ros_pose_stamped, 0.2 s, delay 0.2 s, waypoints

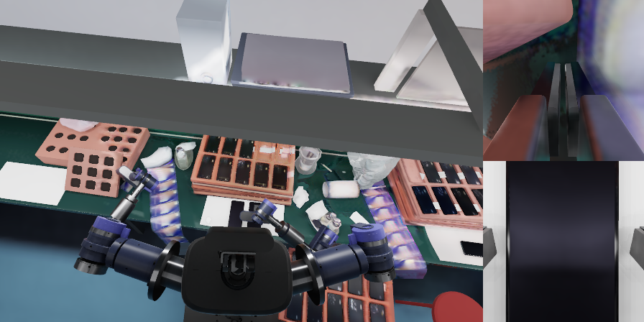R 326 -94 27, 40 -4 -91, -10 -100 0, 85. L 531 670 19, 32 58 -75, -35 -66 -67, 3. Camera -172 8 1371, 53 -1 -85, 2 -100 3
right_pose: {position: {x: 0.3260, y: -0.0943, z: 0.0275}, orientation: {x: 0.977, y: -0.047, z: 0.207, w: 0.010}}
right_gripper: {position: 0.0846}
left_pose: {position: {x: 0.5313, y: 0.6702, z: 0.0189}, orientation: {x: -0.907, y: 0.226, z: -0.090, w: 0.345}}
left_gripper: {position: 0.0030}

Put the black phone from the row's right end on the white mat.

right_pose: {position: {x: 0.3256, y: -0.0943, z: 0.0272}, orientation: {x: 0.978, y: -0.047, z: 0.205, w: 0.010}}
right_gripper: {position: 0.0867}
left_pose: {position: {x: 0.5267, y: 0.6676, z: 0.0191}, orientation: {x: -0.909, y: 0.229, z: -0.089, w: 0.336}}
left_gripper: {position: 0.0038}
